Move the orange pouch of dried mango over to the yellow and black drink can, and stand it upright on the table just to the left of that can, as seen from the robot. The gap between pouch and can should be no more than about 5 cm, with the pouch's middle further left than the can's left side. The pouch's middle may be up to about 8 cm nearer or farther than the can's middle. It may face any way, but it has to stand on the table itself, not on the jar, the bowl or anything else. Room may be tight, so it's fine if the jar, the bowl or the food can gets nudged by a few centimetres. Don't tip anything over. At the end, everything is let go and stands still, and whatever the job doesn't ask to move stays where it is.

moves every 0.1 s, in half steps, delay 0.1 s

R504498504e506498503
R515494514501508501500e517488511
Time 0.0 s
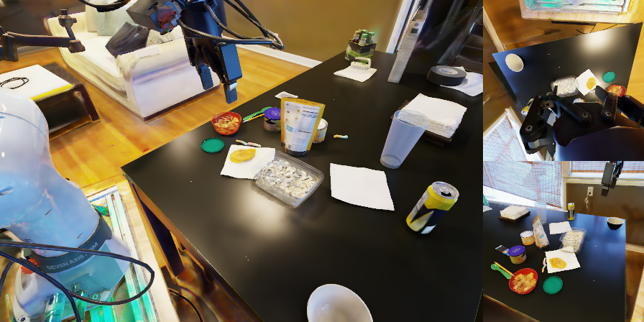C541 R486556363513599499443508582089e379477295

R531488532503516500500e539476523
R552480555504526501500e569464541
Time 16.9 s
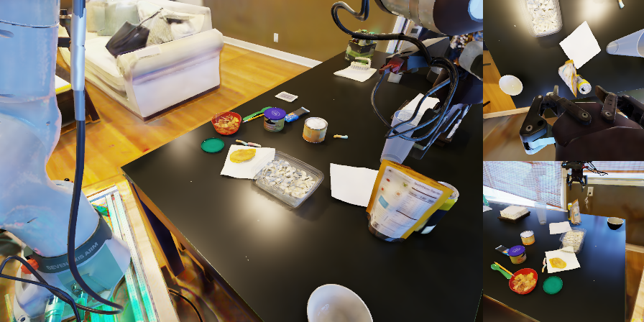C541 R588578346503600503580496560088e468489327

hold
hold
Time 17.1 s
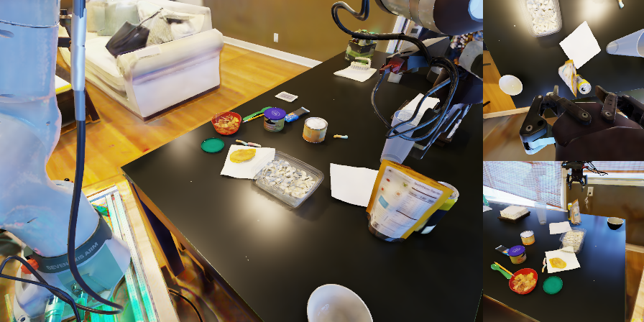C541 R588578346503600503580496560088e468489327

hold
hold
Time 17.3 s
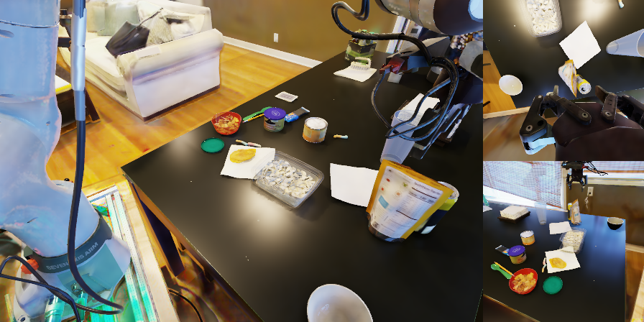C541 R588578346503600503580496560088e468489327

done
